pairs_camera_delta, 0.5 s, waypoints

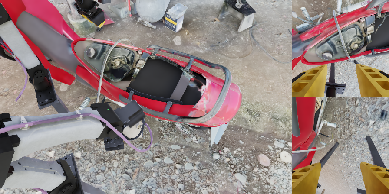R -116 133 688, -12 24 96, 11 97 -23, 71. L -207 -312 764, 23 47 85, 70 53 -48, 51. Camera 1292, 0 -53 -85

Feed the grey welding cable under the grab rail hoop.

R: position x=-73 y=+19 z=+196 rotation rx=+10.6 ry=-15.8 rz=+25.0 grip=-1 | L: position x=+30 y=+29 z=+71 rotation rx=-12.3 ry=-12.5 rz=-7.4 grip=-1
